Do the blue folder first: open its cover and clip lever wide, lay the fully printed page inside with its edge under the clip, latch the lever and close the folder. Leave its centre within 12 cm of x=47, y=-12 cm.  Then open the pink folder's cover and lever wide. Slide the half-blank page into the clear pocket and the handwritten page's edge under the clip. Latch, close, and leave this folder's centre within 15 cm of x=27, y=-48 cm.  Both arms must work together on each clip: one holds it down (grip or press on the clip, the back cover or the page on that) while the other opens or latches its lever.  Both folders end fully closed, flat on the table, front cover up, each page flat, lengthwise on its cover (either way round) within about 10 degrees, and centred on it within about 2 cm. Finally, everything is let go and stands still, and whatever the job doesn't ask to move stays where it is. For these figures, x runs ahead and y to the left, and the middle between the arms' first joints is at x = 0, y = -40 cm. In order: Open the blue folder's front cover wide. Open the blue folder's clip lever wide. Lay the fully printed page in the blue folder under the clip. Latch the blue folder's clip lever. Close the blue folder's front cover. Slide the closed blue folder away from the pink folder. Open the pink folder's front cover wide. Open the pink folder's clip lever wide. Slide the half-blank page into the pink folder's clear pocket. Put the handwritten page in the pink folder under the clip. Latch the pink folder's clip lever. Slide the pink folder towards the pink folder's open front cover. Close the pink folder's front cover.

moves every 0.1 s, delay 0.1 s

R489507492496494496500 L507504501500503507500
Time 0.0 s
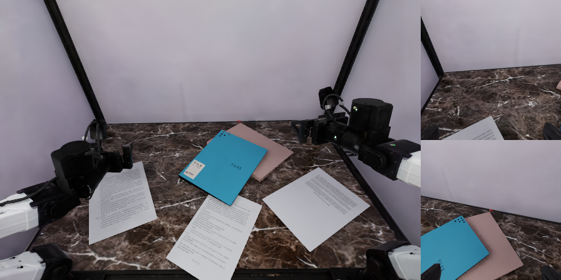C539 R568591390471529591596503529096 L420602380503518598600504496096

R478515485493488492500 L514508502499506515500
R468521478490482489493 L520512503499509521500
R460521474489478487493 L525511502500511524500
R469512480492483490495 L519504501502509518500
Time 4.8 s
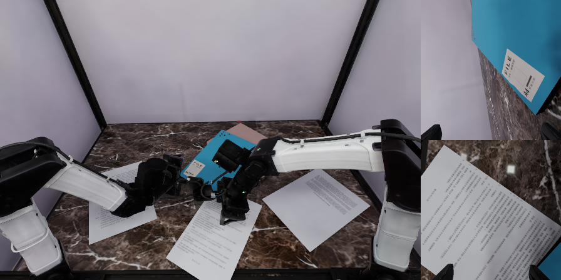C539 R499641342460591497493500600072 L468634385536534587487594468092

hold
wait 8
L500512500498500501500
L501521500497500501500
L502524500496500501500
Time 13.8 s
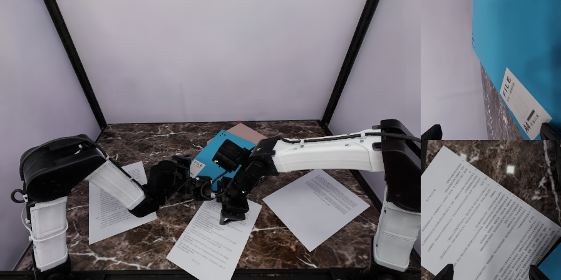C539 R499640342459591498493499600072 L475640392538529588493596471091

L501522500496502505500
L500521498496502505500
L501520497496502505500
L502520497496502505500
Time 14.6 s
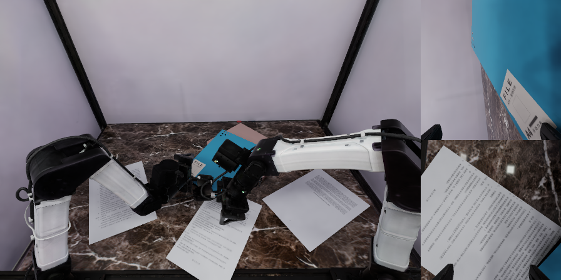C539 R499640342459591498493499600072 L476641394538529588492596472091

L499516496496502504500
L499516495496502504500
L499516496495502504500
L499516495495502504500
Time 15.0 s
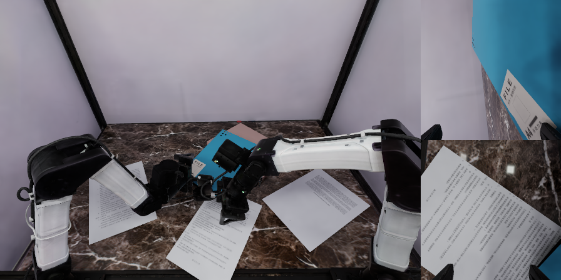C539 R499640342459591498493499600072 L476641394538529588492596472091

L499508496495502504500
L498501496495502504500
L496496495496501503500
L493491492496501503500
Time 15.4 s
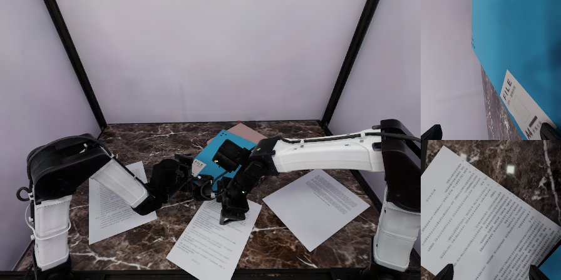C539 R499640342459591498493499600072 L476641394539530587491595471091

L487493484497500502500
L482494481
L483494482
L487496486
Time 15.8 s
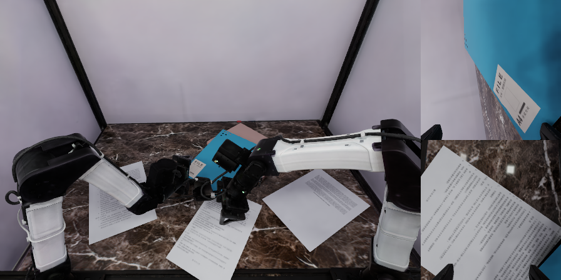C539 R499640342459591498493499600072 L473643390539536585487593467091

L491496489503498497500
L497485494505498494500
L500483498506498493500
L501486499506498494500
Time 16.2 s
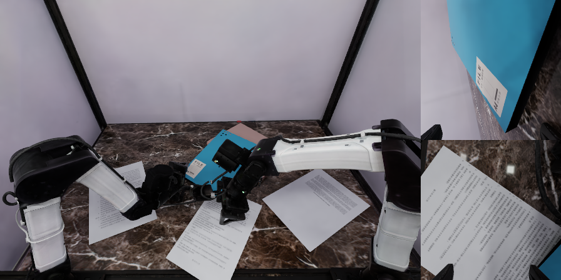C539 R499640342459591498493499600072 L470647387537540584483592464091

L501489500506498494500
L501490500506498494500
L503491502505498495500
L503492503504498496500
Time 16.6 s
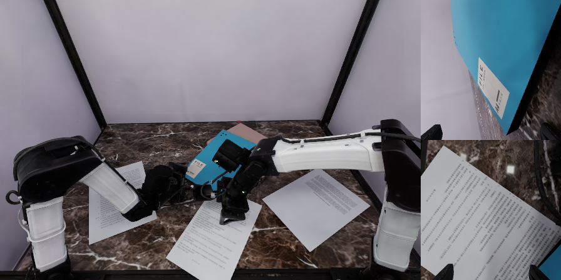C539 R499640342459591498493499600072 L470647387538538584485593466091

L503492504503498496500
L503493503503498497500
L503493502503498497500
L502493501502498497500
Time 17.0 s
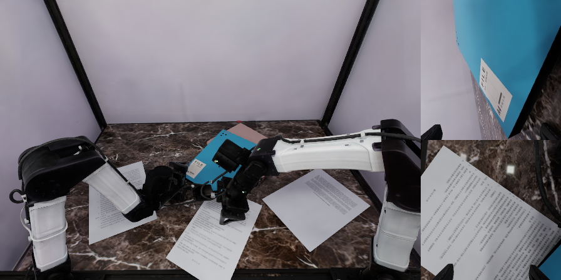C539 R499640342459591498493499600072 L471647388538536585486593467091

L501493501502498498500
L501493501502498498500
L501493501502498498500
L501493501502498498500
L501493501502499498500
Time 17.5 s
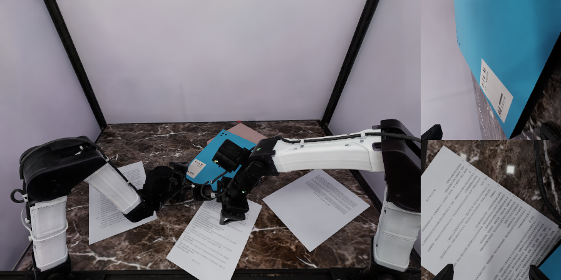C539 R499640342459591498493499600072 L471647388538536585487593467091

L501493501
L501493501
L502494501
L501494501
L501494501
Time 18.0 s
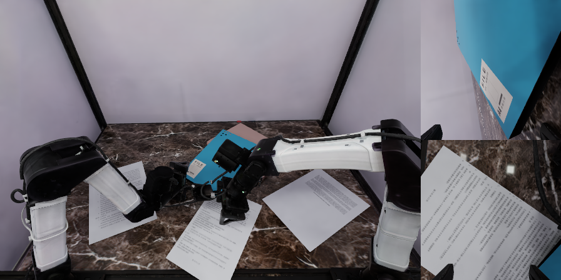C539 R499640342459591498493499600072 L471647388538535585487593467091

L500494502
L500494502
L500494502
L500494502
L500495501
L500495501
L500496501
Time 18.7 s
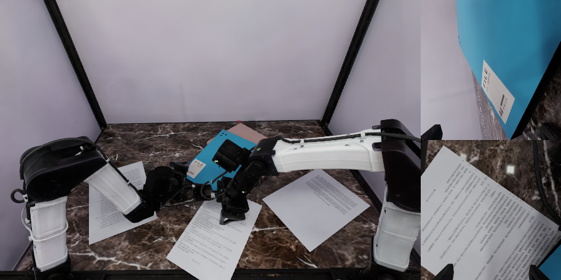C539 R499640342459591498493499600072 L472646388539535586487594468091

L500497501
L500498501
L500498501
L500498501
hold
L501498502
L502498504
L503498505
L504499507
L502501505
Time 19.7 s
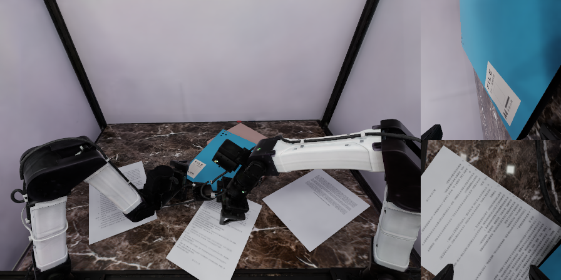C539 R499640342459591498493499600072 L473645389539533586489594469091

L501504503
L500507501
L500507501
L500507501
L500507501
L500507500
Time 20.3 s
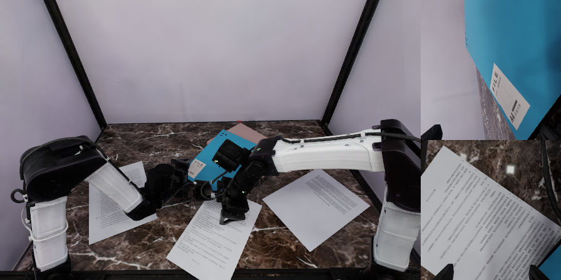C539 R499640342459591498493499600072 L473644390539532586490595470091

L499508499
L499508499
L499507499
L499505499
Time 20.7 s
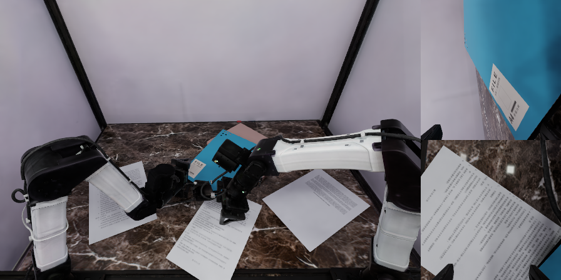C539 R499640342459591498493499600072 L473644390539533586489595469091

L499502500
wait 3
L501500502
L503500504
L504500505
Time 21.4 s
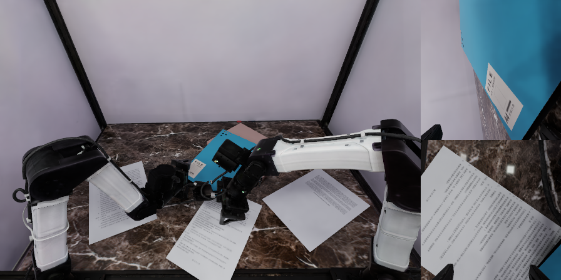C539 R499640342459591498493499600072 L473645390539534586488594468091

L504501506
L504501506
L505502506
L505502506
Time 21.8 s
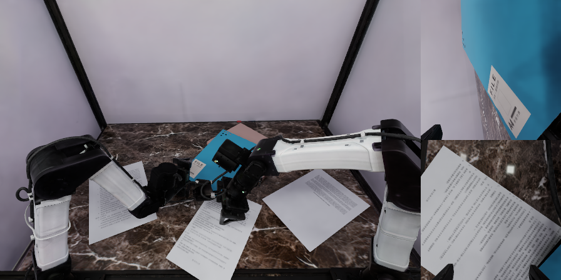C539 R499640342459591498493499600072 L474645392538533586489594469091

L506503505
L504503503
L503502501
L501502499
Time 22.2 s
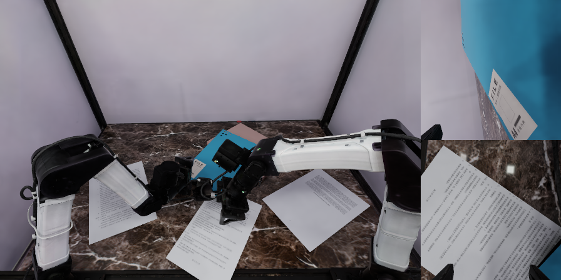C539 R499640342459591498493499600072 L476646394538533586489594469091

hold
hold
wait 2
R498514496 L501501499500501500481
R497527493 L501501499500500500481
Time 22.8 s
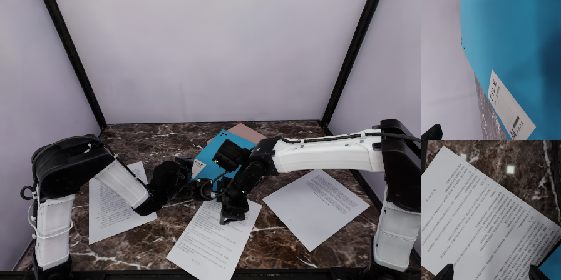C539 R499640342459591498493499600072 L476646393538533586489594468088

R497527493 L500501500500500500488
R498534490 L500500500500500500481
R495534490 L500500500500500500482
R496537491 L501499500500500500488
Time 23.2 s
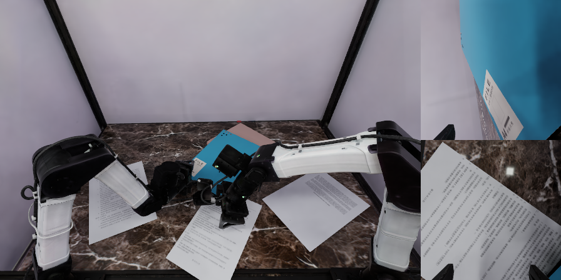C539 R498644341458591498492498600072 L476646393538534586488594468061

R498538491499501497500 L500500500500500500481
R499534494499501497500 L500500500500500500481
R500529496 L500500500500500500488
R502526496 L500500500500500500481
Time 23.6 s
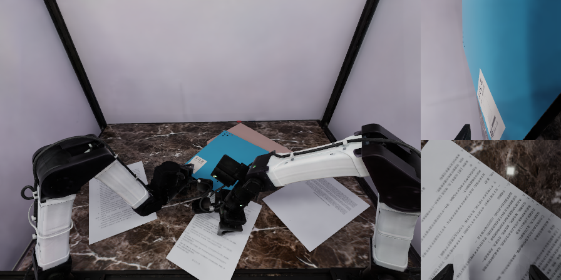C539 R497651340458591498492498600072 L476647393538534586488594468037

R504525494 L500500500500500500482
R506525494498501498500 L500500500500500500488
R507525494498501497500 L501500500
R507524494498501497500 L500500501
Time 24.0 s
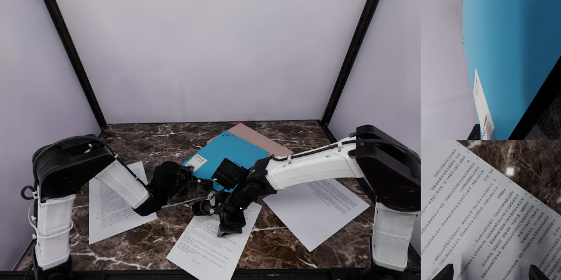C539 R498654340457590499492497600072 L476647393538534586488594468019

R505521494498501497500 L500500501501500499482
R505518495498501497500 L500500501501500499482
R504517495498501497500 L501499501501500499491
R505517495498501497500 L498510497497500503500
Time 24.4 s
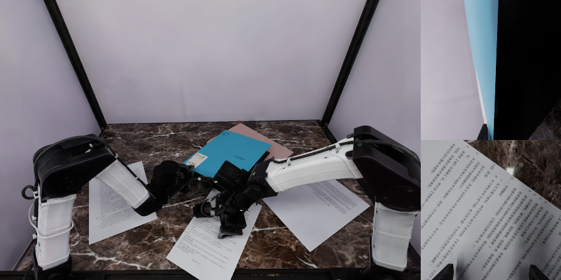C539 R498656340457590499492497600072 L477644394539529587492595471005

R505517494498501497500 L497515496496500505500
R506517494498501496500 L496515496496500505500
R506515494498501496500 L496515497496500504497
R503509496 L496515497496500504497
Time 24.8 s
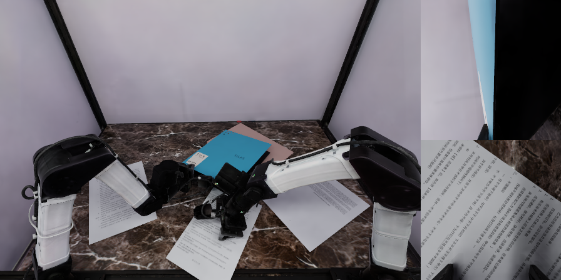C539 R498658339458591498492498600072 L477643395540529587492596472004

R502507497 L496514496496500504497
R503507497 L497513496496500504497
R503506497 L497513497496500504497
R503506497 L496513497496500504497
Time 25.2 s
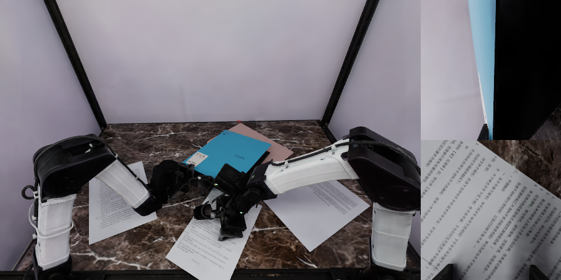C539 R498658339458591499493498600072 L477643395540529587492596472004

R503506497 L496512497496500504497
R503506497 L497512497496500504497
R503506497 L497512496496500504497
R506506494499508498500 L495509494495499496497
R508506491499516498500 L492505492493499488497
R511506487499523498500 L489502490492498480497
R514507485498527497500 L488498488492499475497
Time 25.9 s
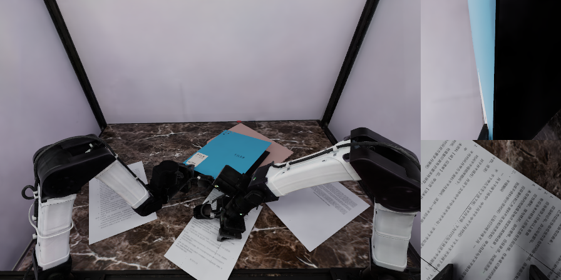C539 R498658339456590502501498600072 L476643394540529587498595470004

R517507484498529496500 L489493489492499472497
R519507483497529496500 L490488492493498470497
R521507483496529495500 L492486494492497469497
R522508483496529495500 L493483497492496468497
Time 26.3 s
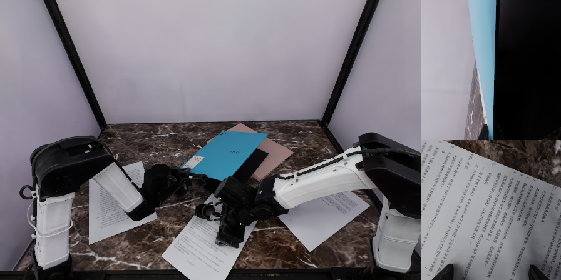C539 R499658336457589515527497596071 L473644392545527585518591462004

R523508483496530494500 L493481500492495467497
R525507483496530494500 L492478502492494467497
R526507483495530494500 L491476504492493466497
R528507483495530494500 L490474506492493466497
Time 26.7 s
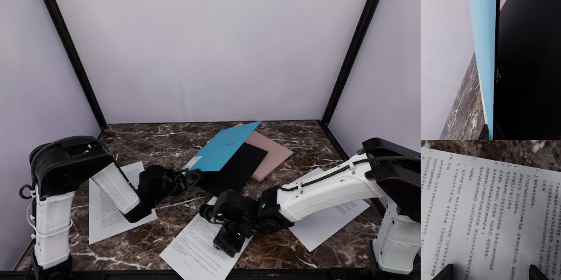C539 R500658333461588526552498585071 L472644391548525584539579454004

R529507484495531494500 L489473507491493466497
R531507484495531493500 L488473507489493466497
R529507488494524493500 L484474506489496468498
R527507491494516492500 L483476503489500470499
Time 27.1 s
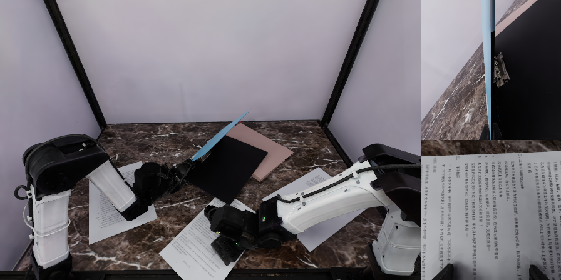C539 R501658329466587535572500569071 L468641393547524585561561449002

R522499494494509492500 L477479499490508475499
R518490496494505491500 L473478498492513479500
R517477495495503490500 L468479497494517482500
R515463496496502492500 L469480496495520484500
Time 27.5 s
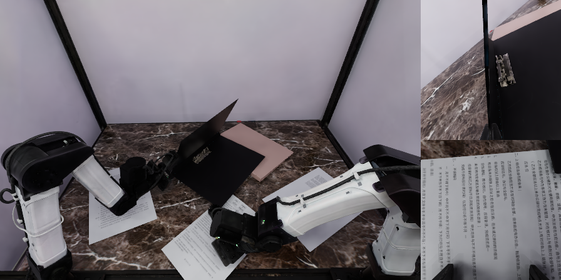C539 R504658328471589536579501562071 L458640395555526580569539440001

R510450498497501496500 L471482494496523485500
R502437500 L473484493496524487500
R499444501500500503500 L475487492496526488500
R499459501500501503500 L480488492496526489500
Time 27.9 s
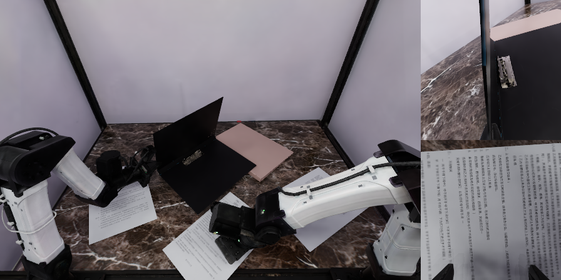C539 R507650327478592533579497561071 L444641397568527569565524427001

R503475501 L491487492499523491500
R503482501 L495489493500522493500
R499480502 L498490493502520494500
R497480502500500504500 L497491495503520495500
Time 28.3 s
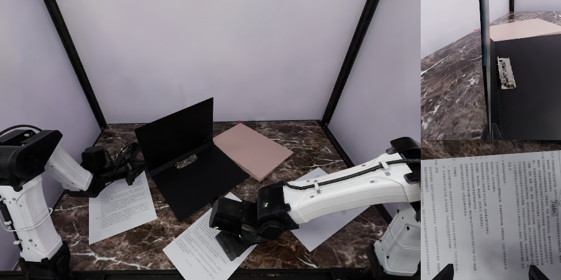C539 R508647326480592533579496561071 L436642397579527555555509417001

R496480502500500504500 L496491496504517496500
R495483502501500504500 L500489496507514497500
R497489502 L501491497509510498500
R499498502 L502494499510507499500
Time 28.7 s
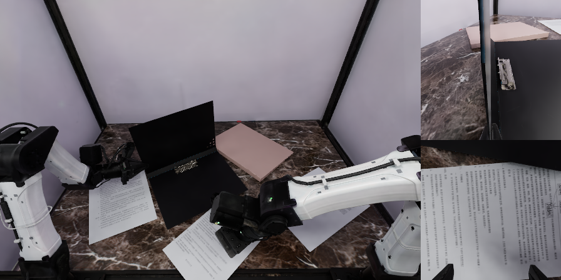C539 R507642326477592533580499561071 L434643396587526543544501410001

R501503502 L501496502511504500500
R501503502 L500499503510502501500
R501503501 L500502503510501501500
R501503501 L500502504509500502500
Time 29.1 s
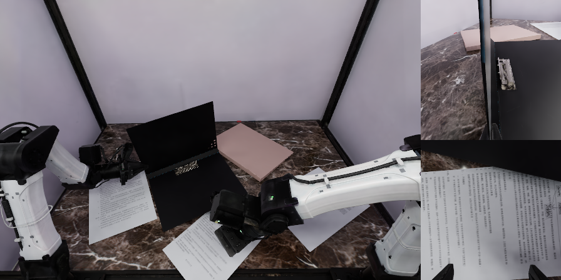C539 R507641327476591533580499561071 L434643395589523539540501408001

R501503501 L500502504509500502500
R501503501 L500502504507499503500
R501503501 L500502505507498503500
R501503501 L500502505507498503500
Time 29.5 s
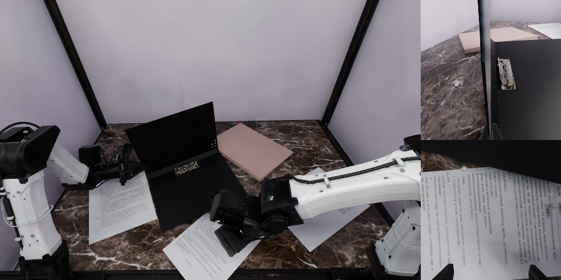C539 R507641327476591533580499561071 L434643395590521538539502408001

R501503501 L500502505507498503500
R501502501 L500502505507498503500
R501502500 L500503505507498503500
R500502500 L500503506507498503500
R500502501 L500503506507498503500
R501502501 L500502506506498503500
R501502501 L500502505506498503500
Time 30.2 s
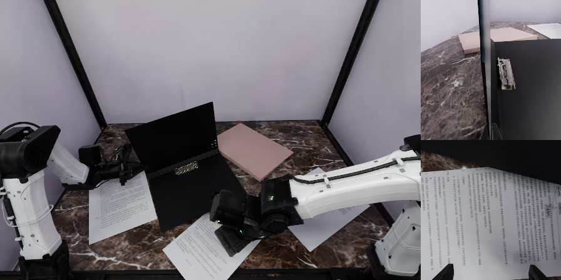C539 R507641327476591533580499561071 L434643395590521538538503408001

R500502500 L500502505506498503500
R500502500 L500502505506497503500
R500502500 L500502505506497503500
L500502505506497503500
L501502505506498503500
L500502505506498503500
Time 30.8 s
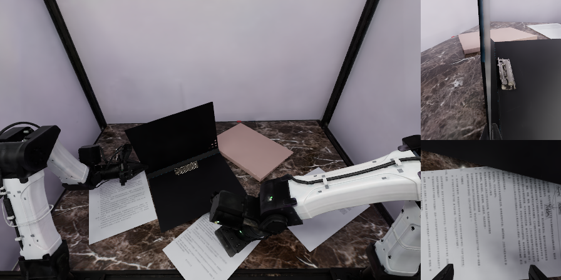C539 R507642327477592533580498560071 L434643395590521538538503408001

R497503502500492501500 L500502505506498503500
R494507504500484501500 L500502505506498503500
R491510505499477500500 L500502505506498503500
R488509506498473501500 L500502505506497503500
R484508504498470502507 L500502505506497503500
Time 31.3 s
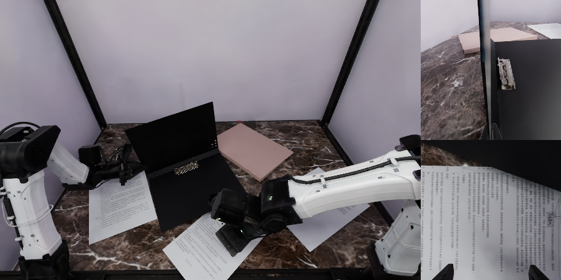C539 R506644329474591532572496569071 L434643395590521538538503408001

R484510501498469502507 L500502505506497503500
R484512499497468501508 L501502505506498503500
R484511499497467501500 L500502505506498503500
R484512500497467502505 L500502505506498503500
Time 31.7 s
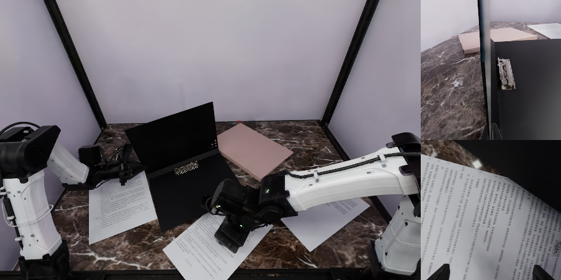C539 R503647332468592524552496585080 L434643395590521538538503408001

R483512500497467503500 L500502505506498503500
R484514498497474504500 L500502505506498503500
R486517495498481504500 L500502505506497503500
R488516493498488505500 L500503505506497503500
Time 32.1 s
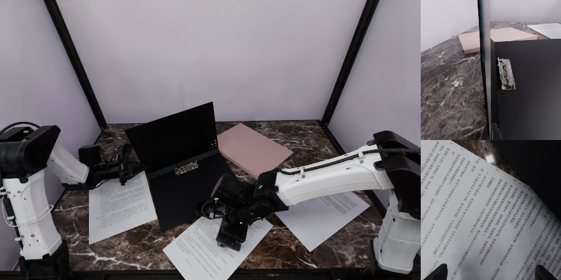C539 R501653334466593515530496595084 L434643395590521538538503408001

R492517493498493505500 L500502505506497503500
R497518493497495504500 L500502505506498503500
R499519493497497504500 L500502505506498503500
R501513492497503504500 L501502505506498503500
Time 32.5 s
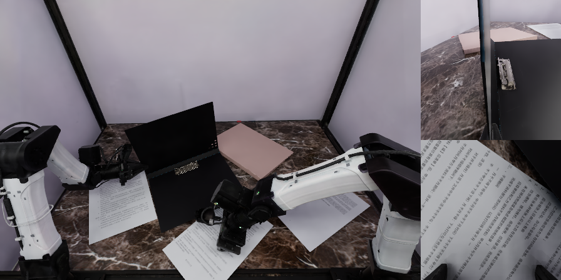C539 R500658333463592513524496597084 L434643395590521538538503408001

R506513490497509502500 L500502505506498503500
R510512490497515500500 L500502505506497503500
R513512489497519498500 L500502505506497503500
R515513487497521497500 L500502505506497503500
